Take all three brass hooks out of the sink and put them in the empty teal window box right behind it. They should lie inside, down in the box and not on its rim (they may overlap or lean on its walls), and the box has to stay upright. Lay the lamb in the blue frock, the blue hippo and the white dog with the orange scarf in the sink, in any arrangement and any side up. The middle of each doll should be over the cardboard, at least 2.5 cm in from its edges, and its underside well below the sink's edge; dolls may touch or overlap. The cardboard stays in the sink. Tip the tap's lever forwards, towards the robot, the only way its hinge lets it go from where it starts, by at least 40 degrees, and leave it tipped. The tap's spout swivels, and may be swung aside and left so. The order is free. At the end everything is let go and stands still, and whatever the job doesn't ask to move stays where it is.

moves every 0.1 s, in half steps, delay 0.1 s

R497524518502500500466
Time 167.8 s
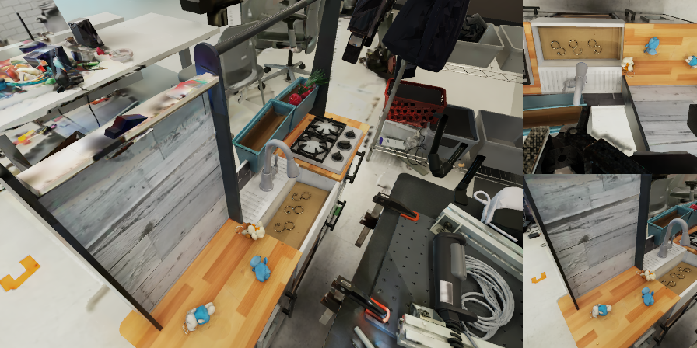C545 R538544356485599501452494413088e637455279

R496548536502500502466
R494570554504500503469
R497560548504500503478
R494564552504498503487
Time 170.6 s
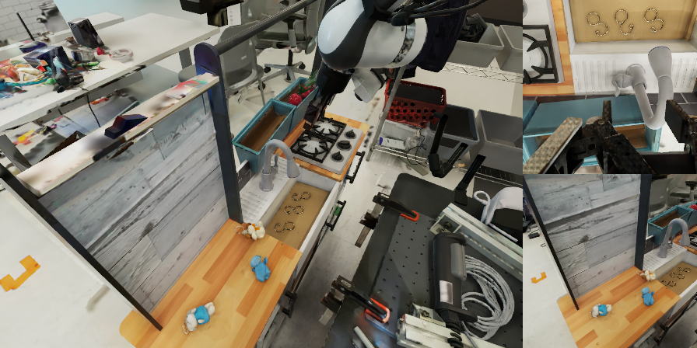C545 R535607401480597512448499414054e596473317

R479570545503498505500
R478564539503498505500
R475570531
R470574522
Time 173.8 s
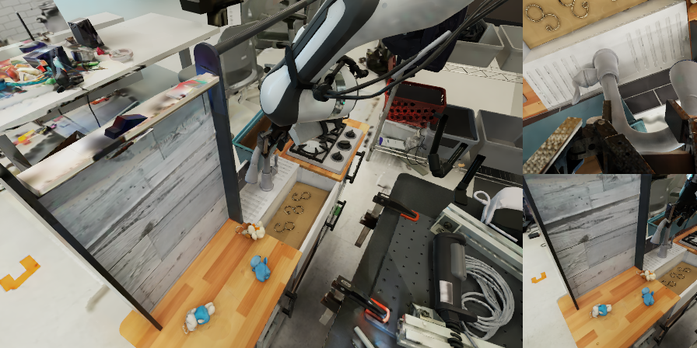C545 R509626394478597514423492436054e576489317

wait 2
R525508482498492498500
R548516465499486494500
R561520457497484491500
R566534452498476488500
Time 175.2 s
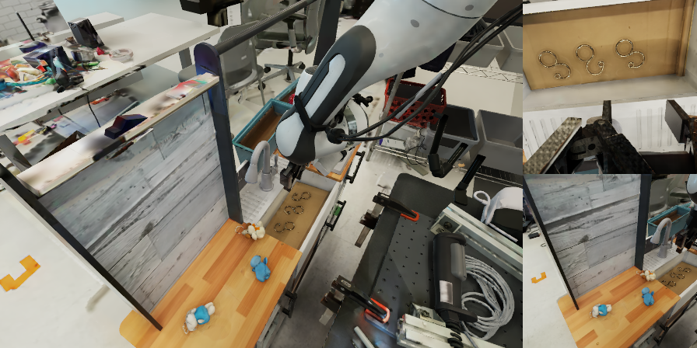C545 R525648381494600505444501417054e573496320

R509596491494464489500
R507596493492464489500
R505596493491466491500
R503598494491470493500
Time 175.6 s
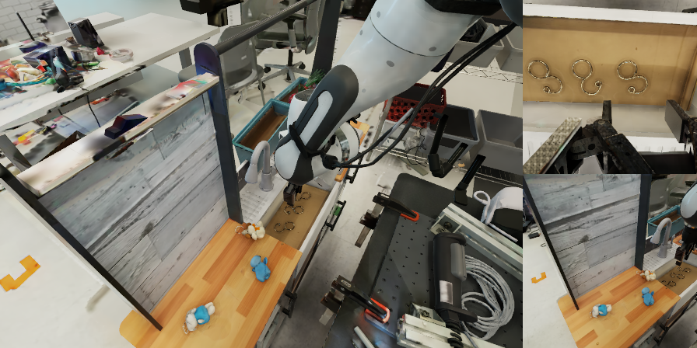C545 R527662378501600501457501410054e569507323

R500596498493474495500
R498588500495476495500
R496566501494482497500
R493554503496484499500
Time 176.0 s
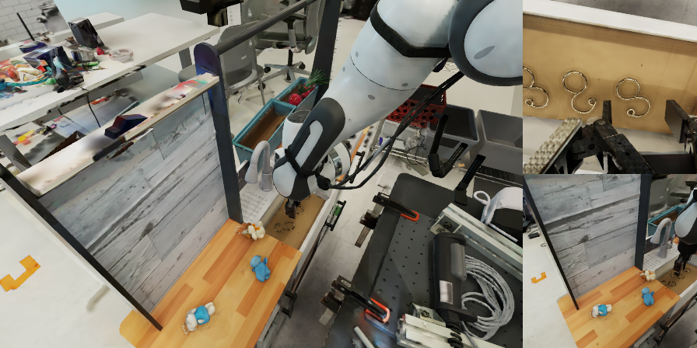C545 R529675377506600499465501406054e566517325

R491544503496486501500
R493538503496488501500
R494534501496490501500
R496530501496490501500
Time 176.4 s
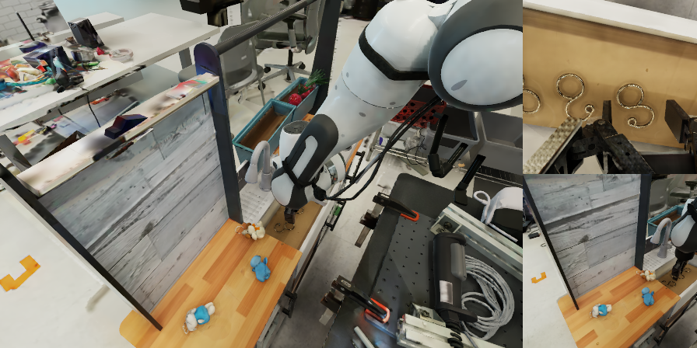C545 R528681378507600499468501405054e565523326

R496526501496490501500
R496524499495490503500
R496522499495490503500
R496522499495492503500
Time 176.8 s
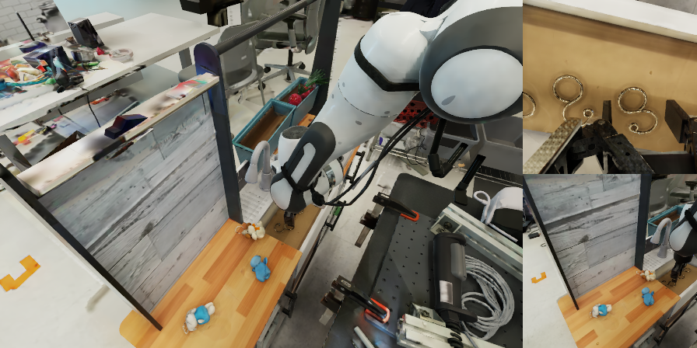C545 R528685378507600498469500405054e565527327

R496516499496492501500
R496510499496492501500
R496506499496492501500
R496502499497492504500
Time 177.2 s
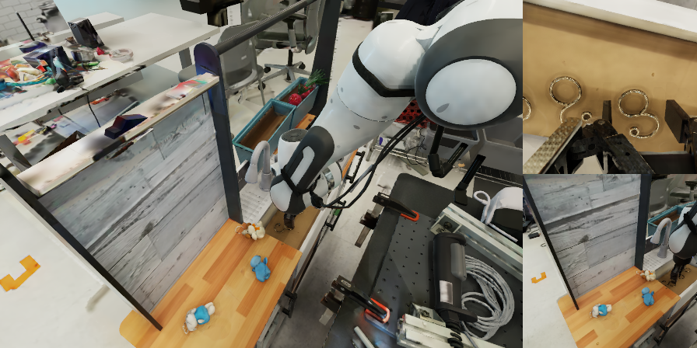C545 R528687378507600498470500405054e565529327

R498502500497494504500
R498500498497494504500
R498500500498494502500
hold
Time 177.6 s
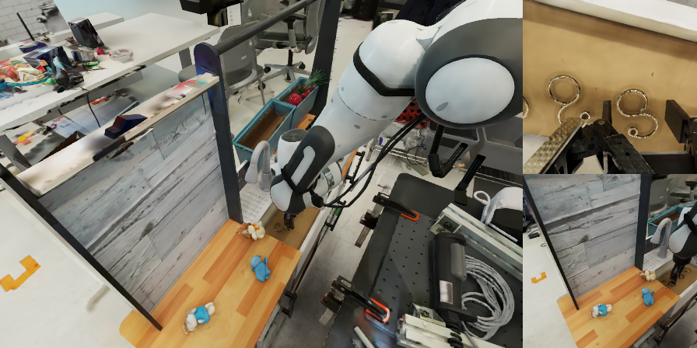C545 R528687378507600497472499404054e566529328

hold
hold
R499516496
R498528498
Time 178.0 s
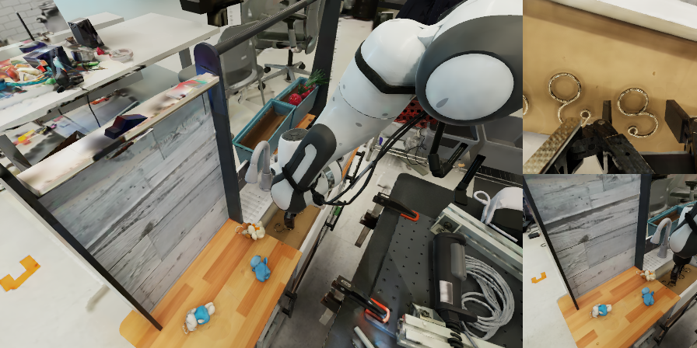C545 R528687378506600497473498404054e566530329

R500538500500500500500
R500536502
R499534504
R497530506
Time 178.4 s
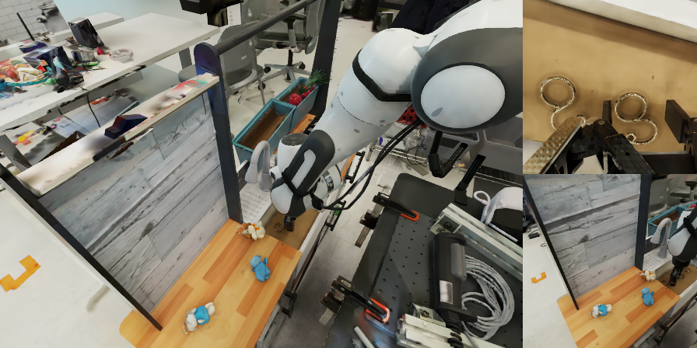C545 R528691377506600496473498404054e566532329

R497526506502498502500
R497522506
R497522506
R497524506
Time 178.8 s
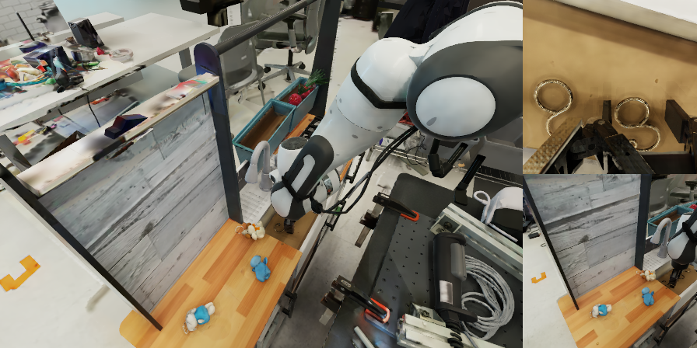C545 R528694377506600495474497403054e566535330

R497524506
R497518506
R497514506
R497510506
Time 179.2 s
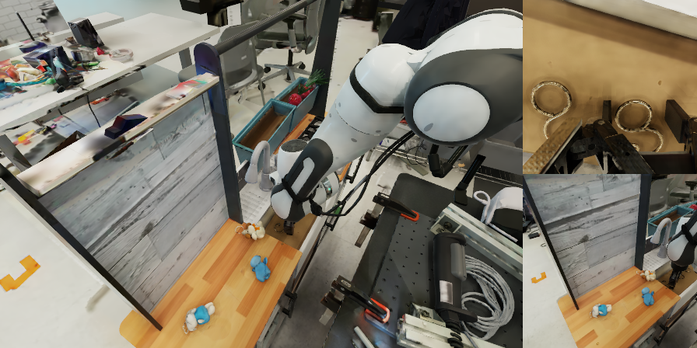C545 R528696377506600496474497403054e567537330

R499510504
R501510504
R501510504
R501510504
R502510502
R502510500
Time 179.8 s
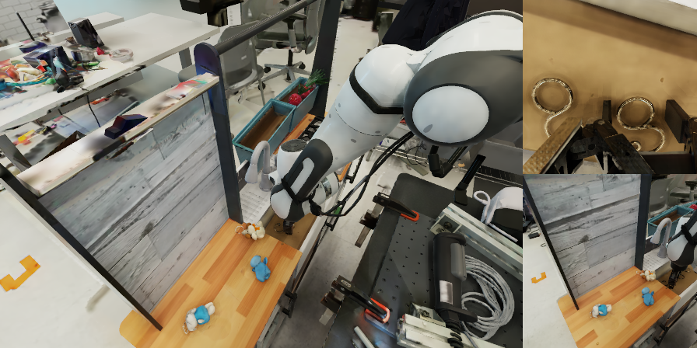C545 R527696378505600496474498403054e567537330

R504508501
R504508499
R504508499
R504508499
R504508499500502500460
R504506499500502500460
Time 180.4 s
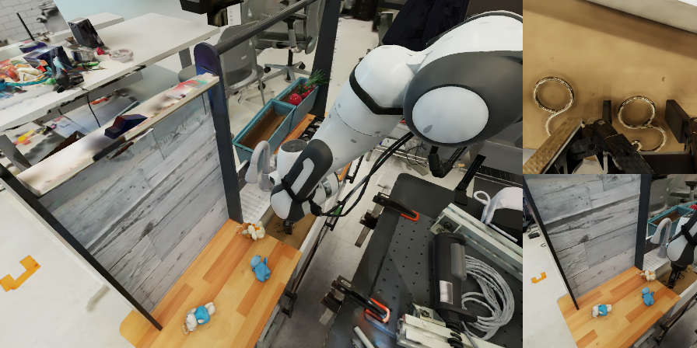C545 R527696378505600497474498403051e567537330

R507506497500502498460
R507508491498500498460
R508464487500498500467
R508418487501498504467
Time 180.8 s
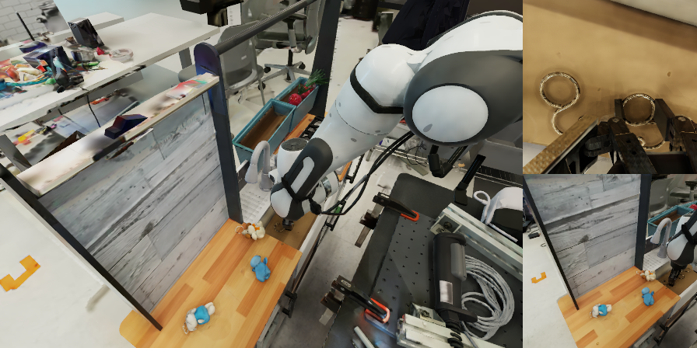C545 R526695379504600497474499403034e567536330

R509372493503496507467
R509328495503496509490
R511348492501496506490
R518342503500494510490
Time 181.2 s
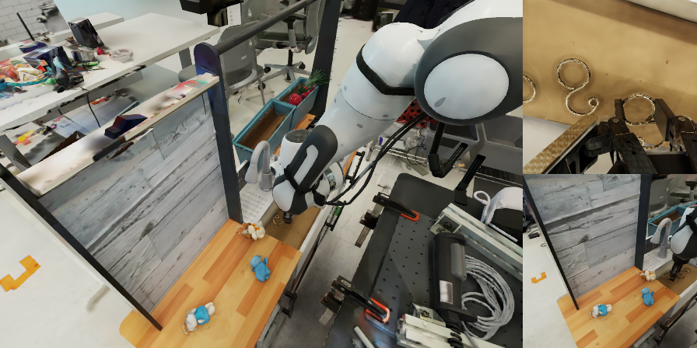C545 R525682382500600501476501403034e569526331

R524344516504492513490
R528342539507492517490
R530338557509490520490
R528338565511490522490
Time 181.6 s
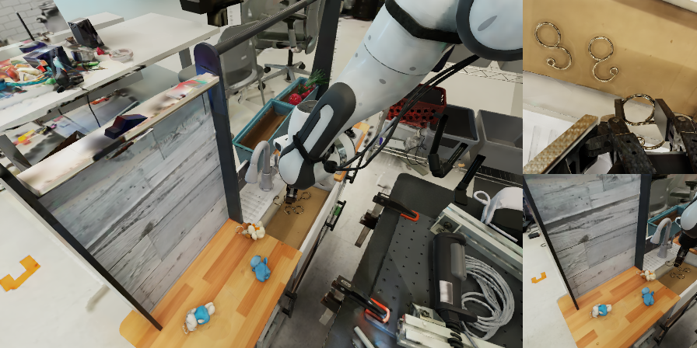C545 R525664391491599506479504402034e576511333

R528340567511488522490
R524342565513488522490
R523346562513488520490
R517352561513488520490
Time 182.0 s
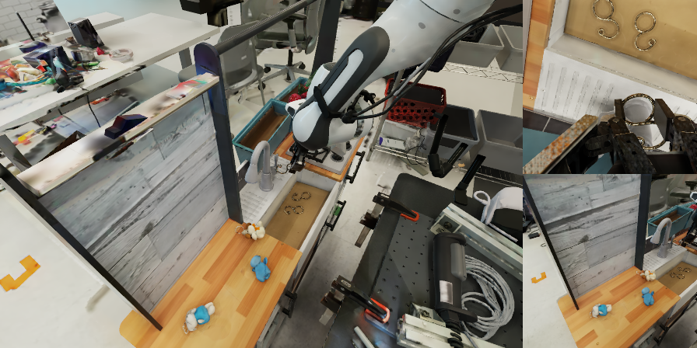C545 R527644406478597513483509402034e588499338

R511356560513488520490
R490374561512490516490
R472390560510490514490
R446424550507492507490
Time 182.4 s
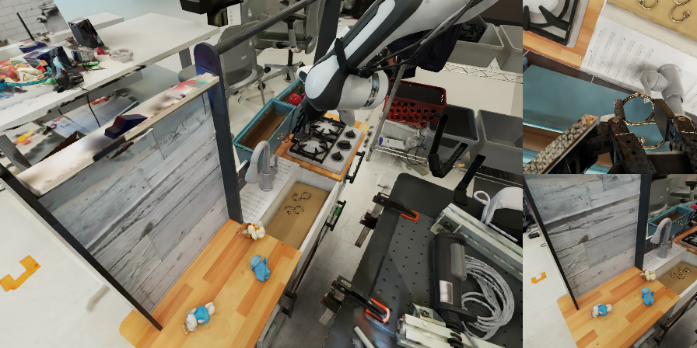C545 R527626420467592520485516402034e598493340

R427450539501492504490
R434472522498494500490
R426490523
R423500526
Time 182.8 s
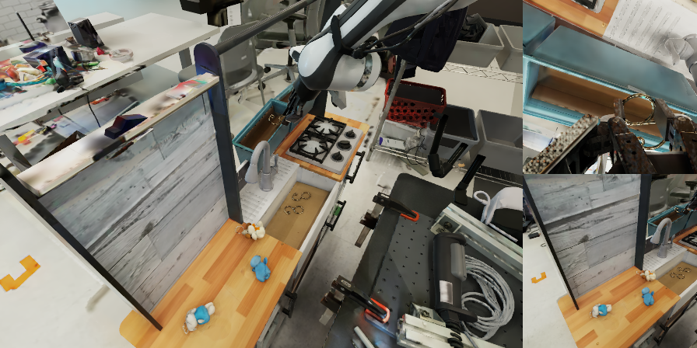C545 R518619427464591521488518402034e597495341

R435504524494500497490
R444518522494502497490
R455530515494502497490
R468528509497502495490
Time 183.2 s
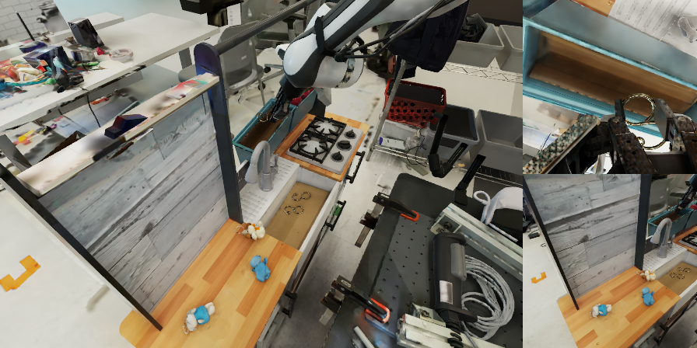C545 R510621431463591520489518402034e593501343

R477532503497502495490
R484528496497502495490
R489524492497504495490
R491514493497504495490
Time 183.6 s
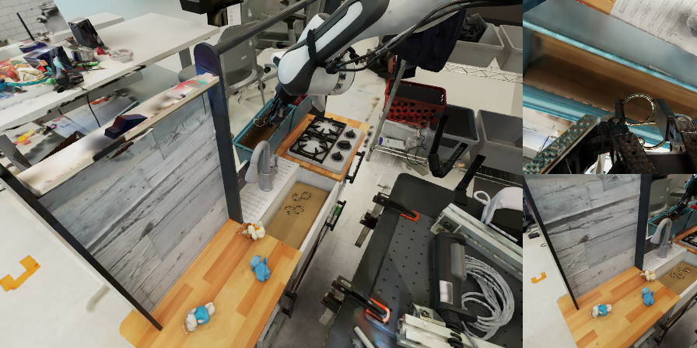C545 R508627433463591520489517402034e591506344

R491510493
R489508492
R489508490
R489510490
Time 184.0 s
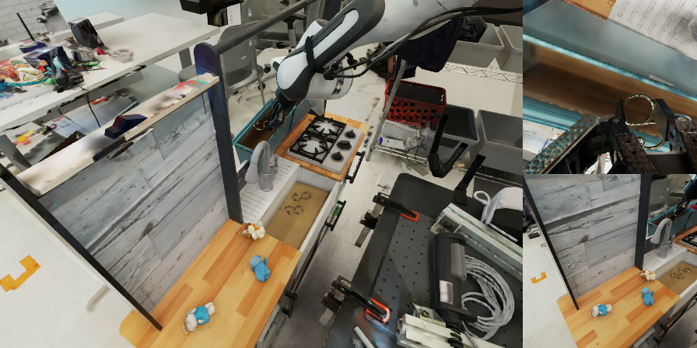C545 R508630433464591520489517402034e591509345

R491508493
R491504493
R491498493
R491494493
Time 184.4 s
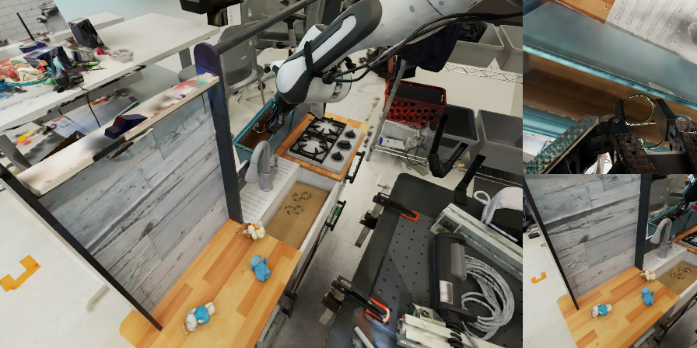C545 R508632433464591519489516402034e590510345

R491490493
R491490493
R491490493
R491490493
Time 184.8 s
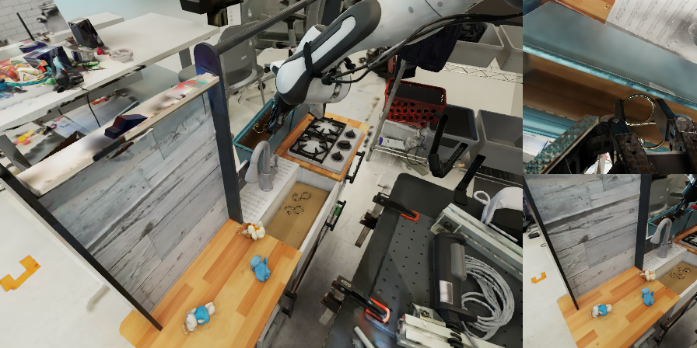C545 R507632433464591520488516402034e590510345

R495492493
R501492494
R507494497
R509494497
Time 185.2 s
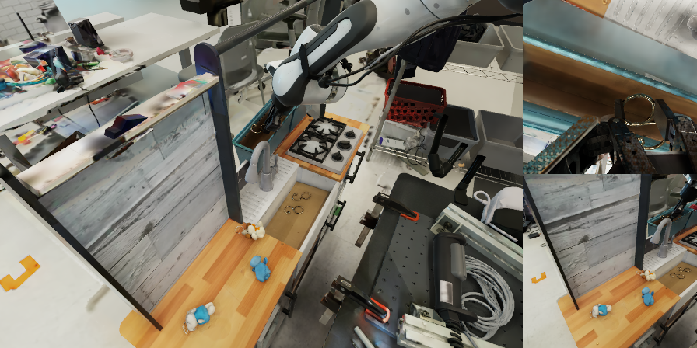C545 R506632432465591520487517402034e588510344

R507494497
R505496493
R504498490
R504500490
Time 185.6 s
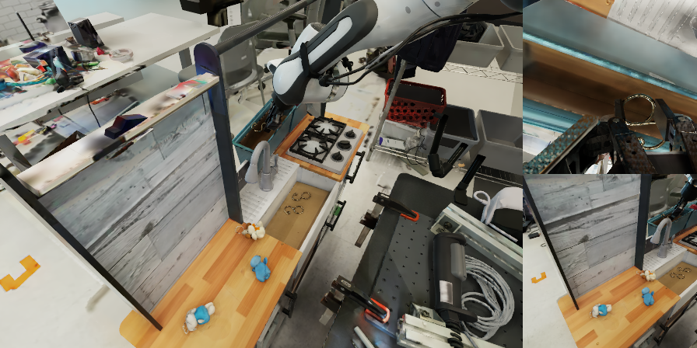C545 R506631433465591521487517402034e588510344

R503502492
R503502494
hold
hold
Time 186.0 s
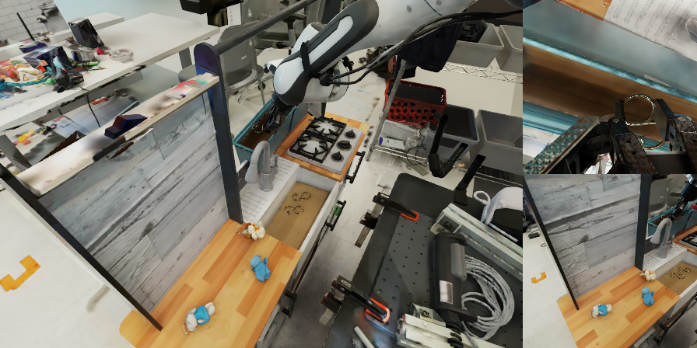C545 R507631432466592520488516402034e588509344

hold
hold
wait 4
R498492500500498500521
R500484500500498500521
